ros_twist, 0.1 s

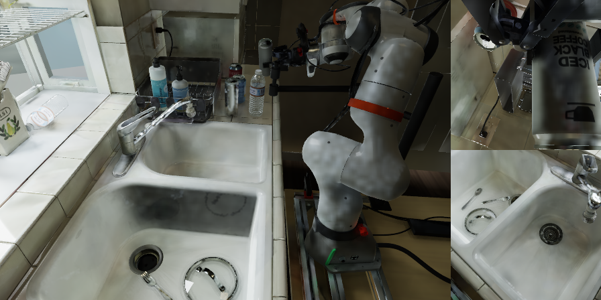R 217 -647 207, 98 -3 -17, -3 95 -32, 57. Camera 247 604 657, 9 -80 -60, -99 -11 0

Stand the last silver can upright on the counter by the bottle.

twist: {linear: {x: -0.010, y: -0.018, z: -0.139}, angular: {x: 0.39, y: -0.17, z: -0.29}}
gripper: {position: 0.056}
